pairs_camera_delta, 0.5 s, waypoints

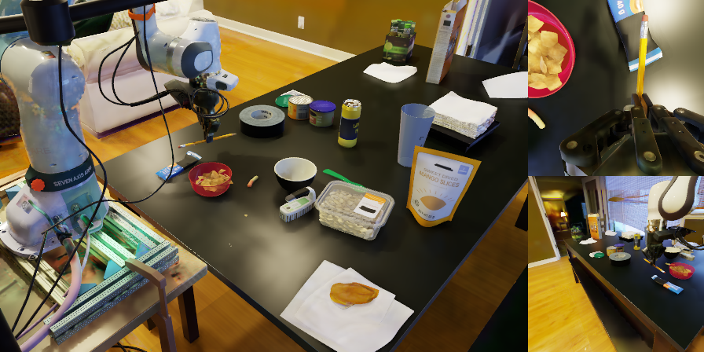R -165 -114 1297, -3 83 56, -48 -50 72, 6. Camera 716, 0 -82 -57

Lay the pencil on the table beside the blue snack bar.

position x=-144 y=+13 z=+10 rotation rx=+0.7 ry=-16.1 rz=-12.6 grip=-6
